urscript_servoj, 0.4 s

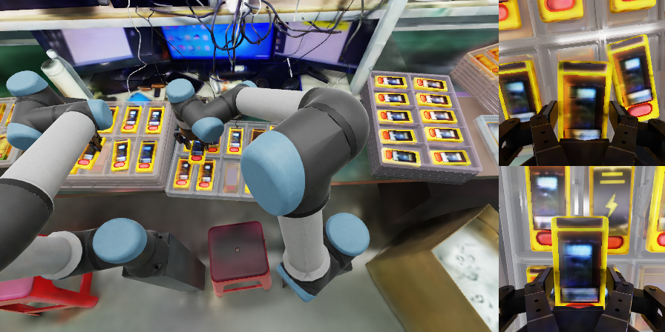R joints -143 -70 106 -126 -90 42, 366 142 97, 0 0 -100, -8 -100 0, 55. L joints -170 -102 129 -116 -90 19, 333 500 165, 0 -1 -100, -15 -99 1, 55. Camera -171 -40 925, 48 -1 -88, -3 -100 0
servoj([-2.4917, -1.2302, 1.8476, -2.1905, -1.5674, 0.7313]) # right
rq_move(89) # right
servoj([-2.9641, -1.7883, 2.2435, -2.0303, -1.5757, 0.3310]) # left
rq_move(89) # left

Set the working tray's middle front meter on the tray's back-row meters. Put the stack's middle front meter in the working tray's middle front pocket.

servoj([-2.4866, -1.2137, 1.8278, -2.1846, -1.5671, 0.7382]) # right
rq_move(123) # right
rq_move(122) # left
